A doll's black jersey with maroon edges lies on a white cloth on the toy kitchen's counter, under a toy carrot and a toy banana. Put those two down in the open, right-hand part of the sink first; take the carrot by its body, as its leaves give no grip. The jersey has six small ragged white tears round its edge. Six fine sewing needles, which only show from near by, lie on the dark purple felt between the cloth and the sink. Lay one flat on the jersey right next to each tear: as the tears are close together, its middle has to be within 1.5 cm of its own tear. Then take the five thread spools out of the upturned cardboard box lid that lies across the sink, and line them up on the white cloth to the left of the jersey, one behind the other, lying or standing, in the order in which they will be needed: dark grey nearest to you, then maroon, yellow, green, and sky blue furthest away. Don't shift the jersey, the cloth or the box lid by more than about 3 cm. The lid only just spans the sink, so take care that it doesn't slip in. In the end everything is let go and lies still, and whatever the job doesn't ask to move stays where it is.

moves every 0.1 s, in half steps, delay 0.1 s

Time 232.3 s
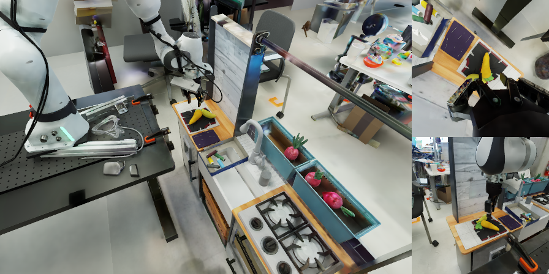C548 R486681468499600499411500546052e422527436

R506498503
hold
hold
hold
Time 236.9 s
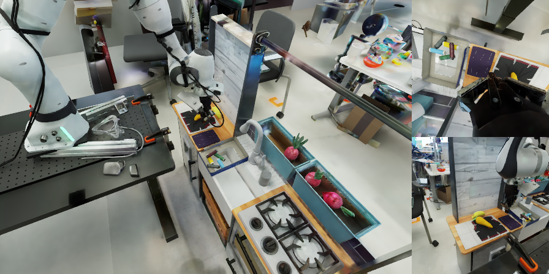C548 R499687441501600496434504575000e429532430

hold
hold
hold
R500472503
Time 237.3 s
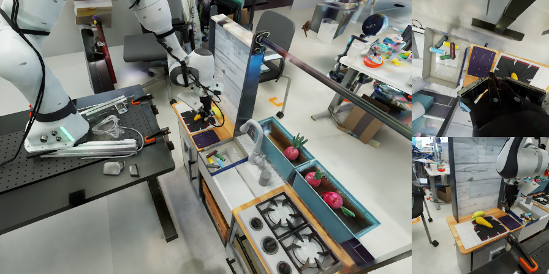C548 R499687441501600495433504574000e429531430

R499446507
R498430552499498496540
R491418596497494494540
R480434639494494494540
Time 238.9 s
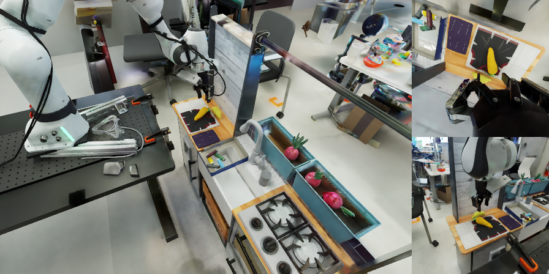C548 R499681476510599491430513570061e419535447

hold
hold
Re501502501
R500502500e500500500
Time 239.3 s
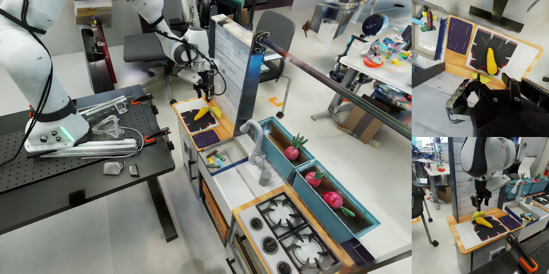C548 R499681477509599491430513570061e419535447

R500500500e500498500
Re499498499
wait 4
R499526504504490504500
R496554507508480509500
R494588511516466516500
R497614514520458520500
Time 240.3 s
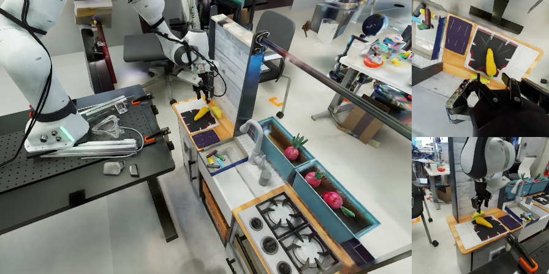C548 R498684477506599491426510567061e421537446

R507612513517468514500
R514604514514480506500
R516580518510488499500
R510558524508492497500
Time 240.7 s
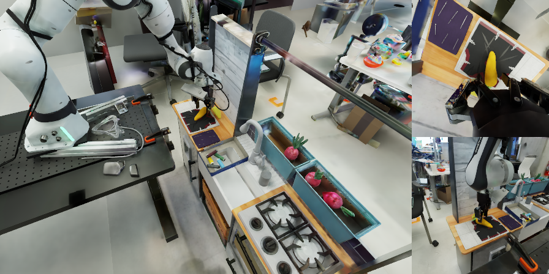C548 R497699475498600496418500557061e430547442

R508534525507494496460
R510516521507494496460
R510506516507496496460
R508502514507496496460
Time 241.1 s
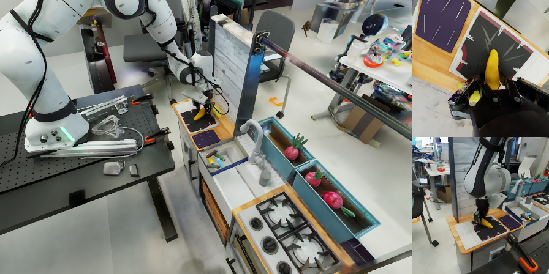C548 R497705477498600497417500556042e432552443

R506502511506496497463
R504504510506496497469
R503504508506496497469
R503504508506496497469
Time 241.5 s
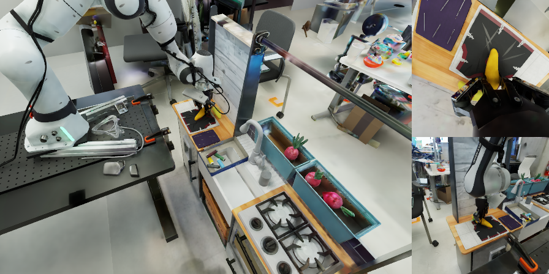C548 R497705478499600498417500555031e432552443

R501502504
R500502503
hold
R497502500
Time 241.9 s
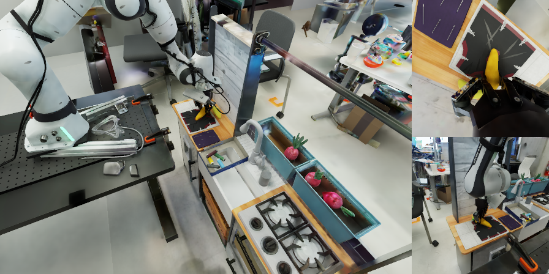C548 R498705479500600499416500554031e432553443

R492496497
R486488494
R484460493
R483432491
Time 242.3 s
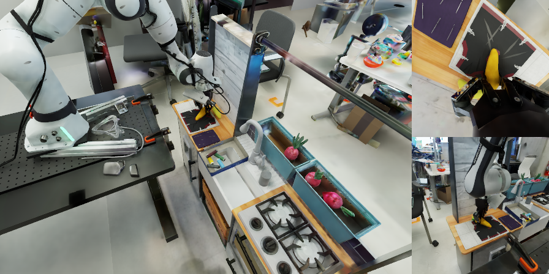C548 R498705479500600500416500554031e432552442

R485392465497502500490
R487356442497500497490
R496372391494500497490
R500398350493500496490
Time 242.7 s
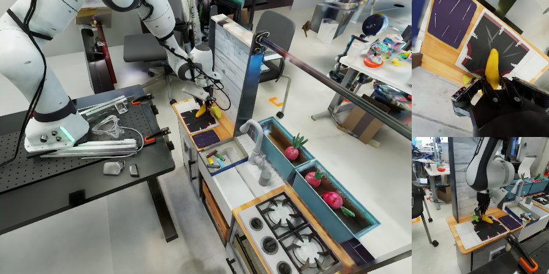C548 R500695476502600500416502554031e431545440

R505436320492498494490
R508462312492498494490
R515476316490496493490
R522478326492496491490
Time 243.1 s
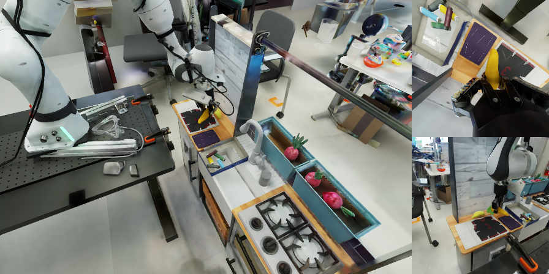C548 R504688452506600498416506554031e431535431

R530476335490496490490
R536474337490494490490
R541472340490494490490
R543474342490494490490
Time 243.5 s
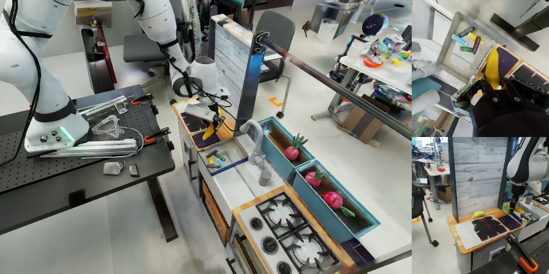C548 R510688426511599494416513553031e434535421

R549476342492494491490
R553482343492494491490
R563486347492496491490
R575490352492496491490
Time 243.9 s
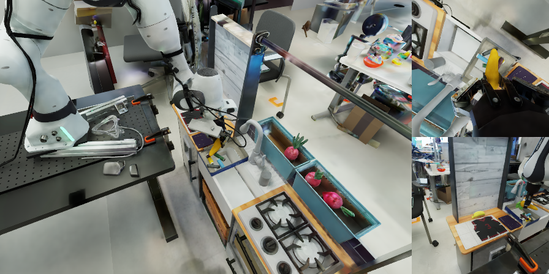C548 R517686401516598491416519551031e437535410

R585500356493494490490
R591510359493494490490
R587546383494494491490
R582576407494496494490
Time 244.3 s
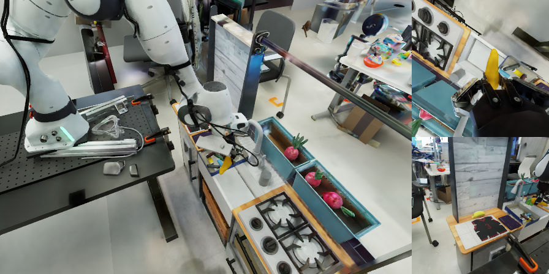C548 R527686378521597488417524550031e441540399

R564586448496496496490
R551582478
R540554497
R531524503
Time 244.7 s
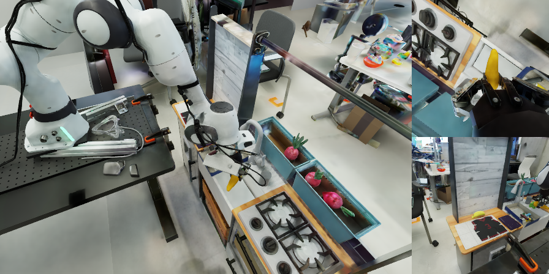C548 R534697368523597487417526549031e445551393

R527502501
R521490499
R516488499
R511492497
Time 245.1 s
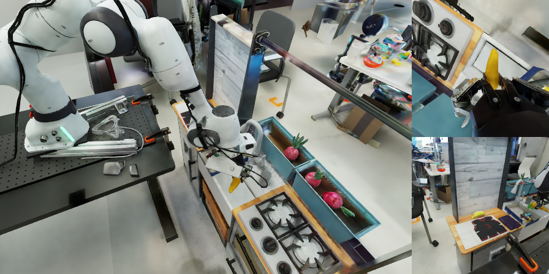C548 R536700369524596487417527548031e446556393

R506494497
R503498497
R499500499
hold
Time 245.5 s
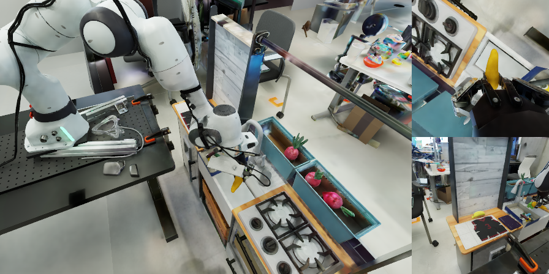C548 R538699368525596487416528547031e446556392

hold
hold
hold
hold
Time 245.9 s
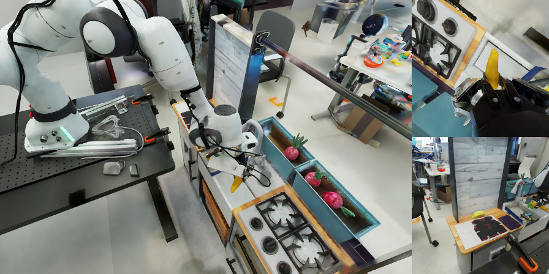C548 R537699368524596486416527547031e446556392

hold
R506522497
R511544494
R520574489
R525596486
R531608483
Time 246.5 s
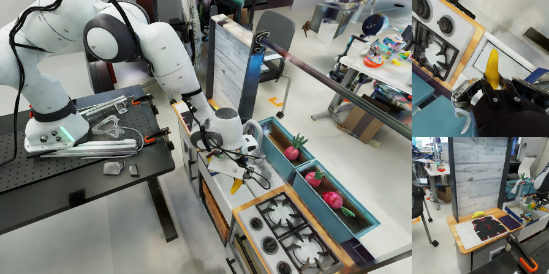C548 R538704368523596486416527548031e447561392

R537612483
R537600486
R538588487
R534566492
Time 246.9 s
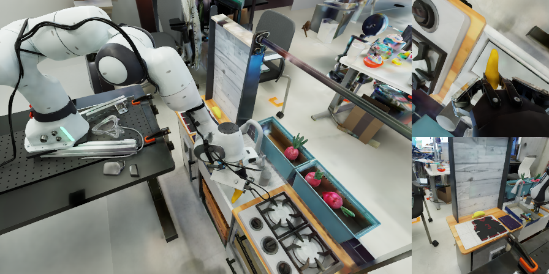C548 R540719365522597486416526548031e448576390

R531550494
R525530497501500496517
R520516500500500497517
R514508500501500499517
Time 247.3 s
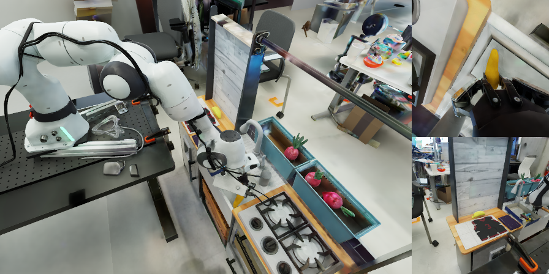C548 R543726364523596486416527547034e447585389

R510504501501500499509
R507502501
R504504501
R501504501
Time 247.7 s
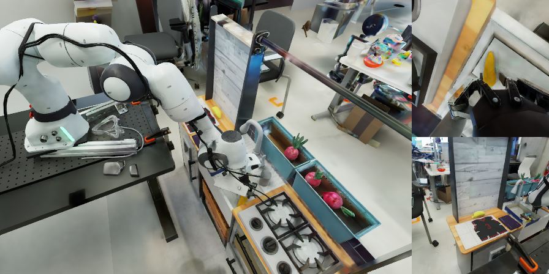C548 R544726364523596486416527548047e447587389

R501504501
hold
hold
hold
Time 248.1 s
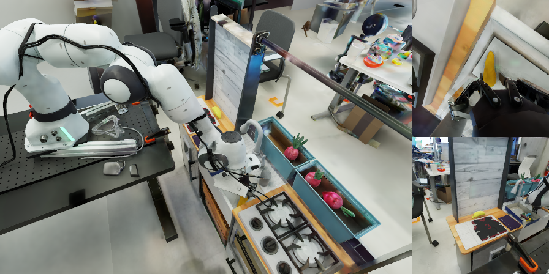C548 R544727364523596486417527548047e447588389

R493476504
R487452507
R479418513
R469390517
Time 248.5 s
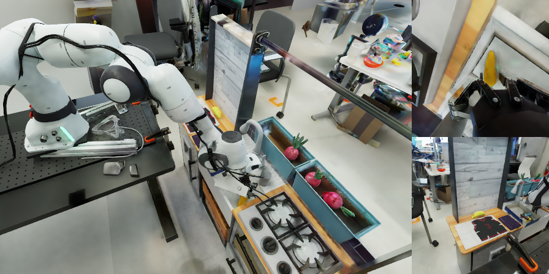C548 R545725364524596486417528548047e447586389

R455364522
R442348527
R423340545500490503500
R408338561500484503500
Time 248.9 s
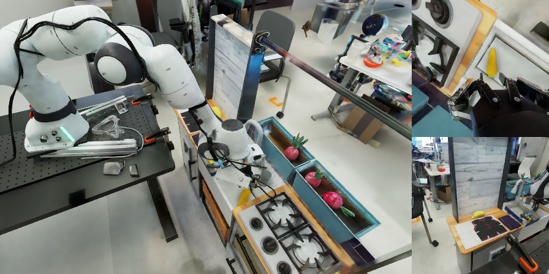C548 R545710366525596487417528548047e448571390

R392362593501476501500
R382386620501470501500
R378418641500466500500
R379440648501464499500
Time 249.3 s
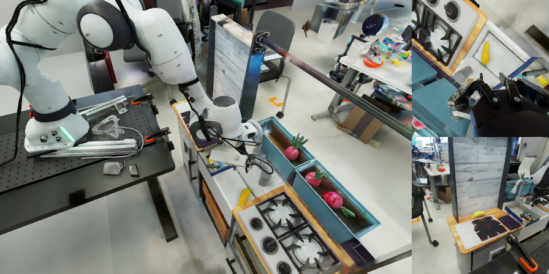C548 R537693379527596490412529539047e445551395

R386454650500462497500
R396458645500460494500
R408456643499460493500
R415454641499460493500
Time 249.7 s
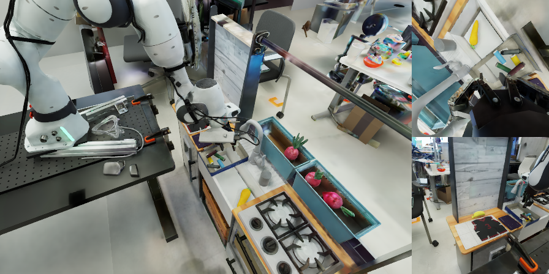C548 R526690404530595497407529522047e441541404

R423452641497460492500
R427452640499460490500
R433454637497460489500
R436456631496460487500
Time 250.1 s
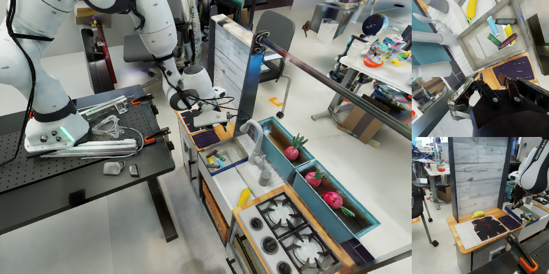C548 R518687429533594504406533503047e438538415

R443456630494462486500
R449456633494464486500
R456458634494466486500
R463460636494468486500
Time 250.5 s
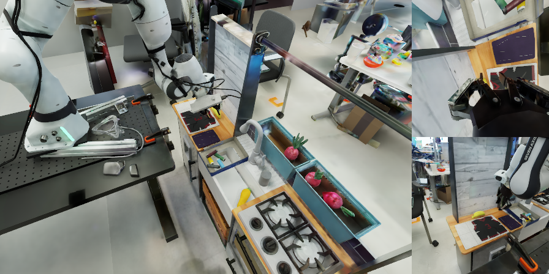C548 R511684454536593511409537484047e433536428

R480478622496472487500
R498496609497476486500
R514516565497486489500
R525534528497494492500
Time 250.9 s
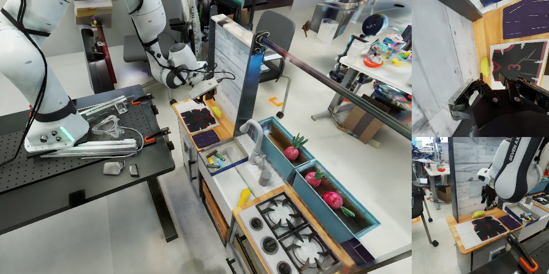C548 R506682476538591516414541470047e428537438

R525532500497500494500
R521520487497502494500
R517506486497502494500
R511496489
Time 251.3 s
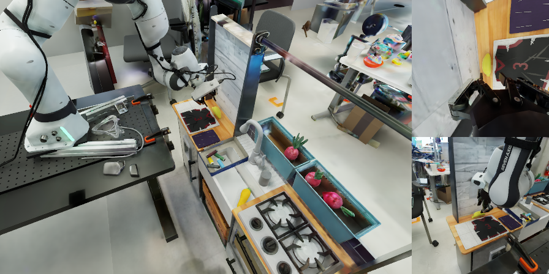C548 R508687479539591516415542467047e429542441

R507490490
R504490490
R503492492
R499492496
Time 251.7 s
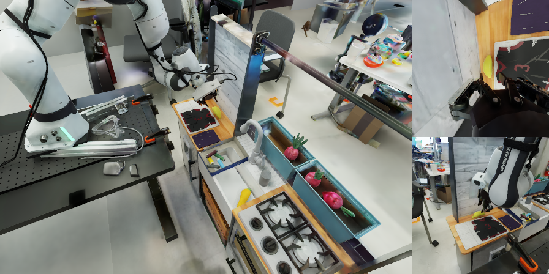C548 R510687478540590515415543468047e428543442

R496496496
R493498496
R493500493
R494500494
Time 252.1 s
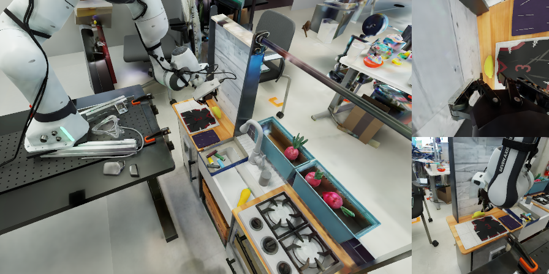C548 R510686478541590515416544468047e428543443

R497498497
hold
hold
R499496501
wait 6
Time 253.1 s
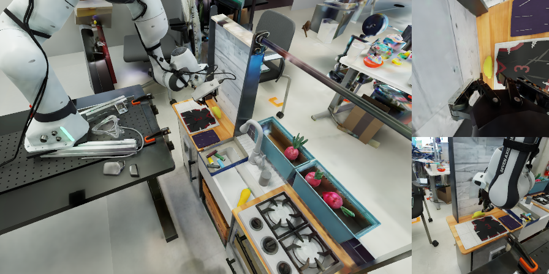C548 R510686477541590515416544468047e428543443

hold
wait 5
R511522506
R523542509
R534566511
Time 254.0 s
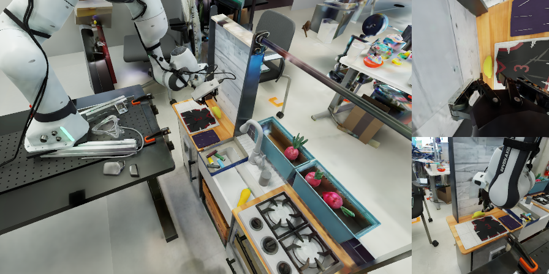C548 R509686477541590515416544468047e428543443

R547588516
R549596516
R551594517
R544580516
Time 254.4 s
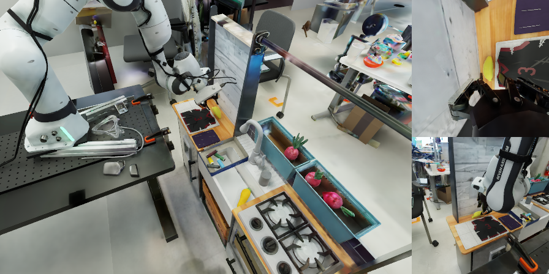C548 R512694478541590515416543468047e430549444

R540564514
R531546511503500500460
R525534509503500500460
R520526506501500501460
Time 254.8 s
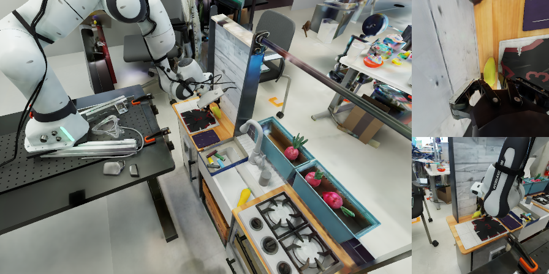C548 R515700480541590515416544468038e433557444

R517522506500500500467
R513522504500500500471
R513524504500500500472
R511522503500500500472
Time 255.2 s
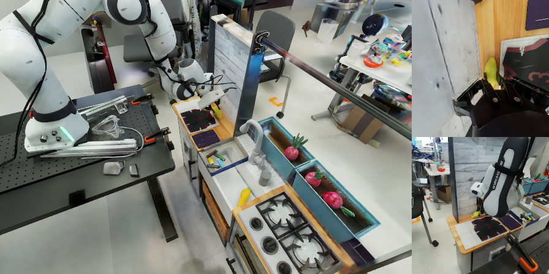C548 R516700480541590516416544468028e433558443

R507522501499500501472
R503522500
R501522499
R501522499
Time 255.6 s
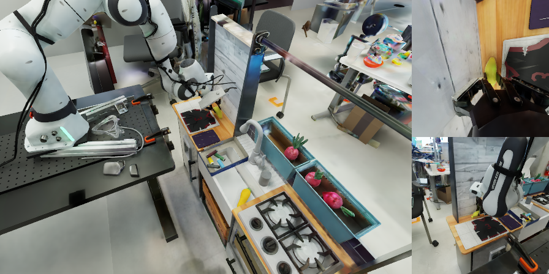C548 R517700480541590516416544468028e433558443

R501522499
R496514496
R489508491
R473484487
R459462481
R434422462497500506490
R414384445497500508490
R417382402496502513490
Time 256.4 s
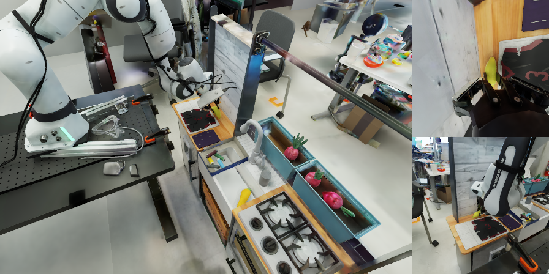C548 R514698479540590515415543469028e433554442

R421392364494502517490
R434426329493502521490
R445454312494502525490
R462472312493502527490
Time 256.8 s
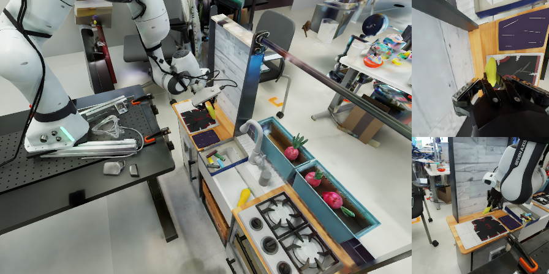C548 R507686461534593512412536469028e432538431

R478480319494502525490
R498482330494502525490
R512484339494502525490
R525486343493500524490
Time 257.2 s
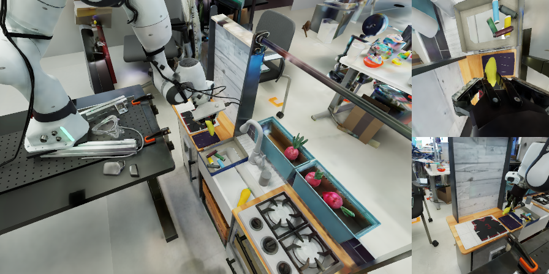C548 R506686432521597508407522470028e436532408

R537488345493500524490
R549492347491500523490
R558496352491502523490
R575504360493502521490
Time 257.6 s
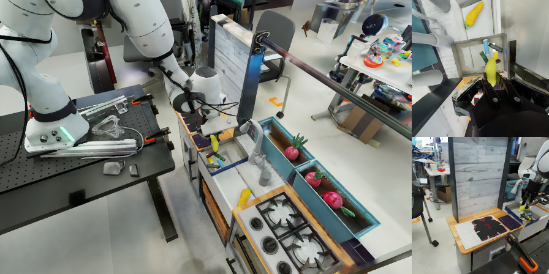C548 R511683407508600503405509471028e436531389

R589512369494504523490
R604522377496504521490
R613530382497504520490
R602566404497504517490
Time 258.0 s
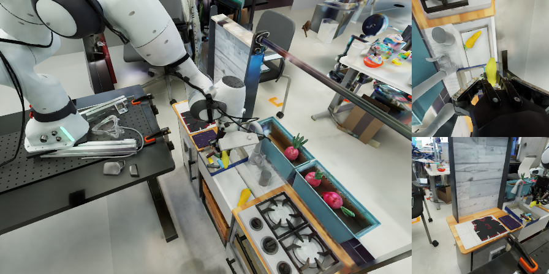C548 R522681384497600498404497472028e437538381

R588598421497504514490
R560610455499504510490
R538608479500502506490
R524576493
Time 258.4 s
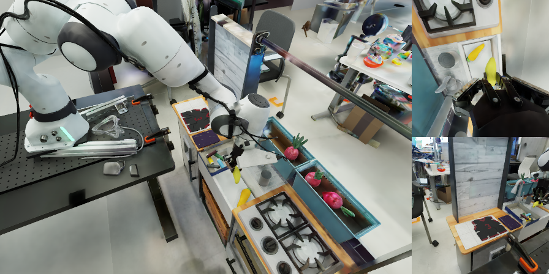C548 R532691372491600498404490473028e443553377

R518542499
R516516499
R513502496
R508500497
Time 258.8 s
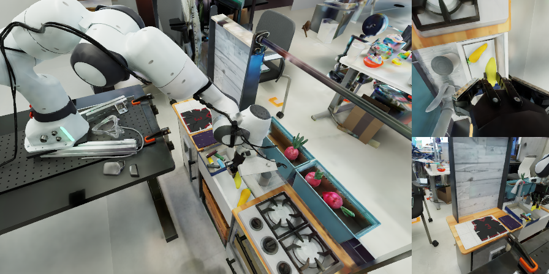C548 R534698372490600499404490473028e445562377

R503504497
R500508497
R499508499
R497506497
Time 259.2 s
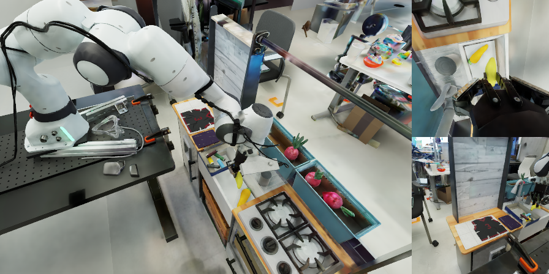C548 R535697372490599497404489473028e445562379

hold
hold
hold
hold
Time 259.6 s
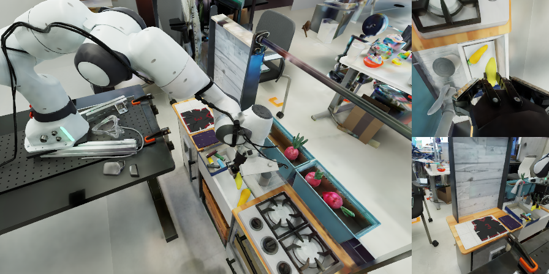C548 R535698372489599497404489473028e446564379

hold
R497522500
R494544500
R493574499
R494596497
R500608497
R504612499
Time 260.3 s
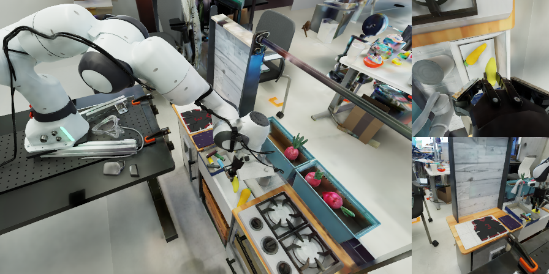C548 R532707372487599498404487474028e446569379

R508600497499500493490
R513586499499500493490
R516564499499500493490
R517546497499500493490
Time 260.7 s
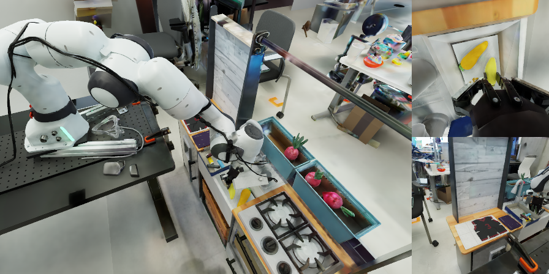C548 R530721371487599498404487474028e446581379

R520528497499500493514
R518516499499500493509
R516510499499500496509
R510510499
